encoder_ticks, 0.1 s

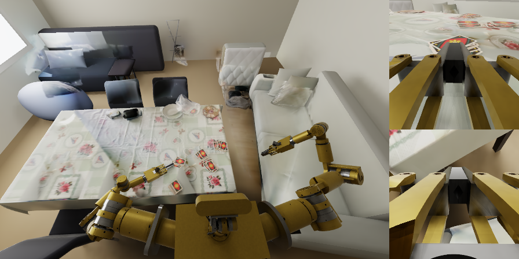R joints -79 17 117 -98 101 112 -31, 430 -441 182, 12 47 -88, 88 -47 -13, 0. L joints 89 52 -68 -82 -134 29 105, 451 256 23, 51 -83 -21, -85 -53 1, 0. Camera -111 80 1201, 62 -2 -79, -4 -100 -1
1144,2237,3384,929,3199,3320,1695,0,3064,2640,1275,1112,524,2379,3246,0

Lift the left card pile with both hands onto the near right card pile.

1144,2237,3384,929,3199,3320,1695,0,3002,2626,1283,1176,525,2458,3236,0
